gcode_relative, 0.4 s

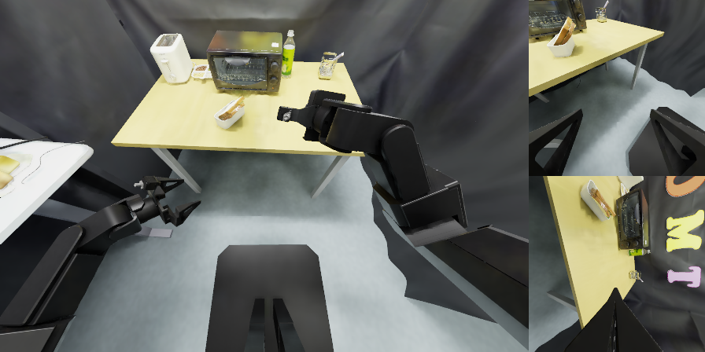R 560 -91 243, 87 19 -46, 48 -14 86, 0. L 406 261 70, 63 -65 -43, -72 -70 0, 99. Base. Camera 218 22 500, 50 0 -87, 0 -100 0

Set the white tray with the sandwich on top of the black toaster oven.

T2 G91 G1 X0.0 Y0.0 Z0.0 A0.0 B0.0 C0.0 S99.1
M100 (base) 18.8 -6.4 0.7
